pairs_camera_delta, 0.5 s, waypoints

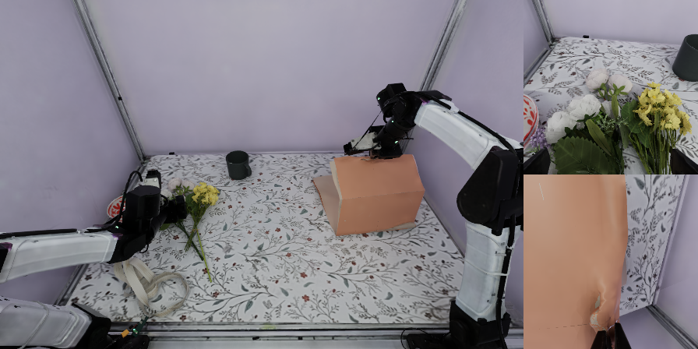R 354 -61 791, 0 40 92, -10 -91 40, 8. L -288 80 754, -7 -28 96, 99 -10 5, 93. Camera 674, -2 -76 -65

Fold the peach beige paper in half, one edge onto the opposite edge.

R: position x=-1 y=-2 z=+72 rotation rx=+1.0 ry=-0.9 rz=+0.3 grip=-5 | L: position x=+0 y=+0 z=+0
